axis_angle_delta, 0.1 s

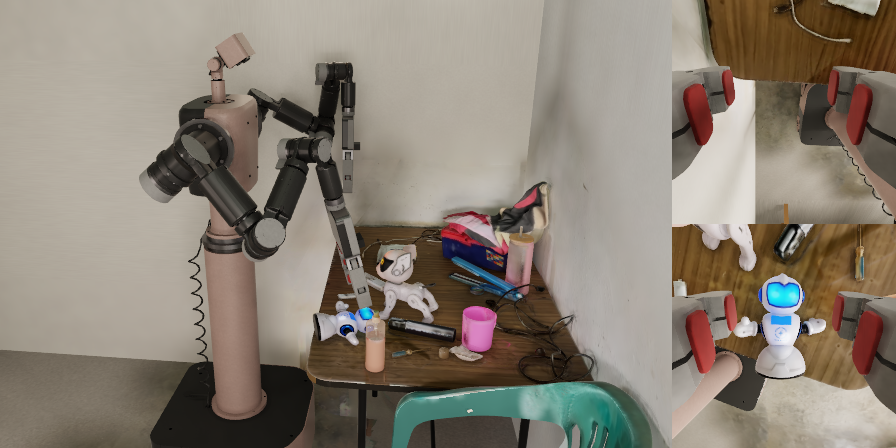R 434 -282 136, 21 17 -96, 29 -95 -10, 106. L 342 422 218, 0 -1 -100, 4 -100 2, 105. Camera 529 -1776 875, -10 93 -34, 99 10 0

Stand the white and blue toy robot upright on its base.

right position: 0.0 0.0 0.0
left position: -0.1 0.3 -0.1; rotation: 0.53 0.39 0.75 0.2; gripper: 10.6
